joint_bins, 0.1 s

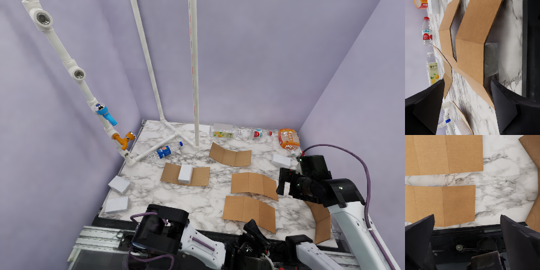R joints 10 52 62 -69 9 17, 185 -285 211, 52 -5 -85, -15 -99 -3, 89. L joints -100 111 62 7 -49 40, 66 -142 99, 65 -61 -44, -48 11 -87, 64. Camera -130 58 851, 68 4 -73, 7 -100 2

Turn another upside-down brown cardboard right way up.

128 128 128 128 128 128 255 128 127 126 132 130 130 179
